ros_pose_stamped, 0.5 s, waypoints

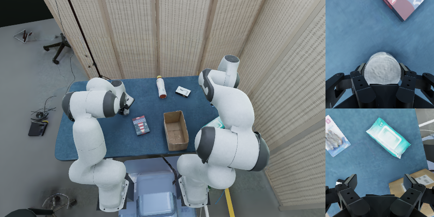R 424 -390 304, 0 1 -100, -95 31 0, 85. L 528 214 25, 0 0 -100, -88 48 0, 58. Camera -197 -32 1198, 53 -4 -85, -4 -100 1
right_pose: {position: {x: 0.4239, y: -0.3902, z: 0.3038}, orientation: {x: -0.585, y: 0.811, z: 0.002, w: 0.003}}
right_gripper: {position: 0.0850}
left_pose: {position: {x: 0.5284, y: 0.2137, z: 0.0248}, orientation: {x: 0.509, y: -0.861, z: 0.000, w: 0.001}}
left_gripper: {position: 0.0578}

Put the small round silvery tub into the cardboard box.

right_pose: {position: {x: 0.4239, y: -0.3902, z: 0.3039}, orientation: {x: -0.584, y: 0.811, z: 0.002, w: 0.003}}
left_pose: {position: {x: 0.5209, y: 0.1989, z: 0.1186}, orientation: {x: 0.510, y: -0.860, z: 0.001, w: 0.000}}
left_gripper: {position: 0.0180}
